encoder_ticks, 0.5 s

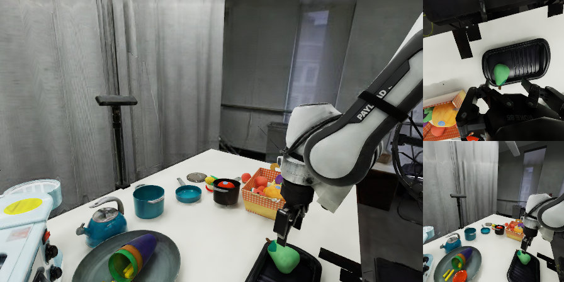R joints -6 1 -5 -154 2 154 -2, 407 -79 107, -1 1 -100, 17 99 1, 88. Camera 329 422 488, 54 -80 -27, -82 -57 5
1977,2056,1993,301,2066,3805,2025,88

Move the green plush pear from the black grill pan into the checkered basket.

1970,2058,1992,297,2059,3819,2014,88
